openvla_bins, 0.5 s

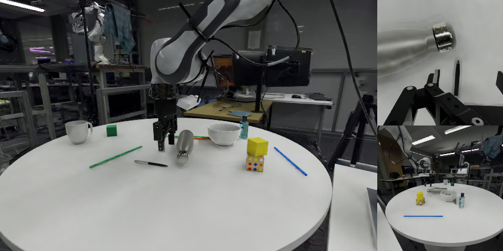R -75 74 692, 1 97 23, -31 22 -92, 77. Camera 328, 1 -97 -26

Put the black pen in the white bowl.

109 151 141 127 127 129 226
